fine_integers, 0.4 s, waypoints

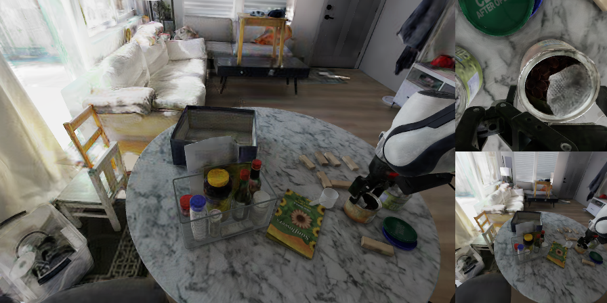R 441 -186 58, 1 0 -100, 34 94 0, 87. Camera 374 431 566, 59 -51 -62, -62 -78 5
44070,-18581,5791,5429,30886,26,8718

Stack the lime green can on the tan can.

41404,-21927,11518,5441,30947,42,8760
